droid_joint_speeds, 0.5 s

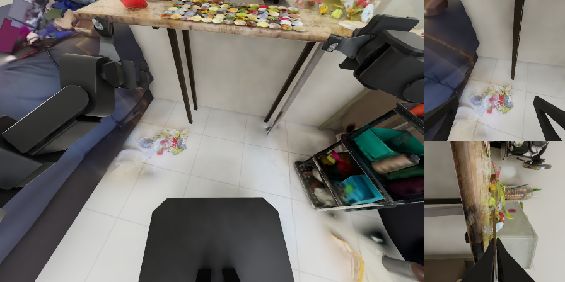R joints -88 69 103 -111 5 -14 54, 636 -366 19, 98 -21 0, 0 -2 100, 2. L joints 41 -47 -46 118 30 48 -69, 611 280 -84, 84 11 -53, 4 -99 -14, 99. Torso joints 236. Base. Camera 221 23 157, 51 -1 -86, -1 -100 1

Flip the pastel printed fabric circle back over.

[0.03, -0.02, 0.01, 0.00, 0.02, -0.03, 0.01, 0.98, 0.00, 0.00, 0.00, 0.00, 0.00, 0.00, 0.00, 0.01, 0.000, 0.000, 0.000, 0.000]
